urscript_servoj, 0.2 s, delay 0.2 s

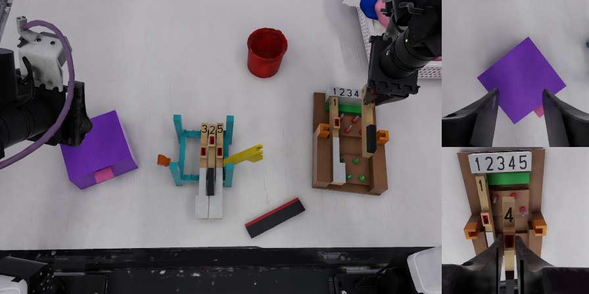R joints 4 95 79 -56 7 14, 343 -290 138, 31 -7 -95, -18 -98 1, 13. L joints -10 59 48 -35 3 4, 279 254 169, 67 -17 -72, -25 -97 0, 50. Camera -3 6 699, 40 -1 -92, -1 -100 1
servoj([0.0748, 1.6524, 1.3813, -0.9765, 0.1141, 0.2357]) # right
rq_move(217) # right
servoj([-0.1750, 1.0216, 0.8422, -0.6095, 0.0523, 0.0616]) # left
rq_move(112) # left

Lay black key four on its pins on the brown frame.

servoj([0.0409, 1.6619, 1.1978, -0.7276, 0.0749, 0.1572]) # right
rq_move(255) # right
